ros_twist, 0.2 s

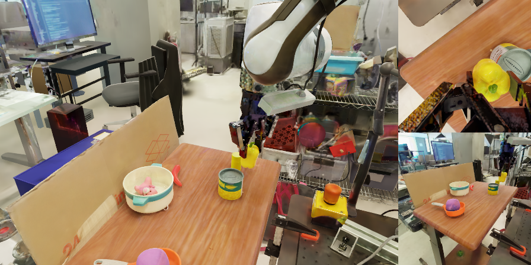R 463 -190 114, 2 2 -100, 52 85 2, 46. Camera 318 422 486, 38 -80 -46, -90 -43 0

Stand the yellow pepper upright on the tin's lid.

twist: {linear: {x: 0.110, y: 0.105, z: -0.029}, angular: {x: 0.00, y: -0.02, z: -0.01}}
gripper: {position: 0.007}
